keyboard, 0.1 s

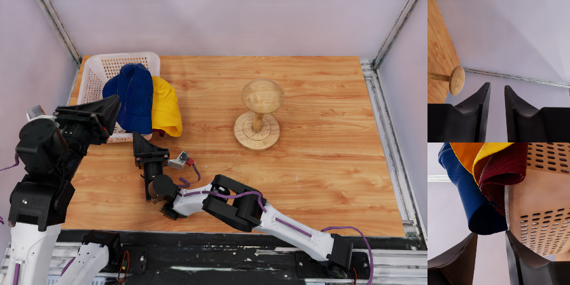R -247 840 500, -13 -21 97, -17 97 19, 33. L -232 561 422, 17 15 97, -1 -99 15, 17. Camera 962, -2 87 50, 100 2 0

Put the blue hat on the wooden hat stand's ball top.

R> r1 w1
